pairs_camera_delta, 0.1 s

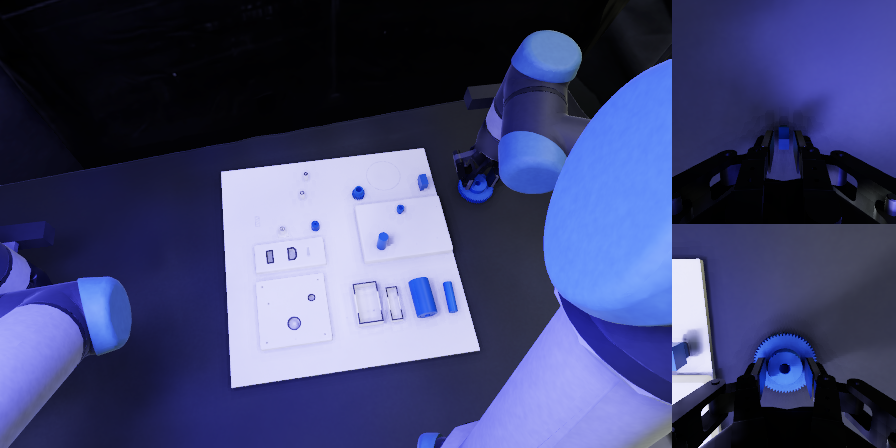R 256 -80 840, -2 44 90, 99 -12 8, 36. L -417 139 724, -1 44 90, 99 -12 7, 19. Camera 748, 1 -44 -90

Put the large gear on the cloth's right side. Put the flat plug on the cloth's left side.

R: position x=+1 y=-1 z=-2 rotation rx=+0.0 ry=+0.1 rz=+0.3 grip=+7 | L: position x=+0 y=-1 z=-1 rotation rx=+0.0 ry=+0.0 rz=+0.1 grip=+2
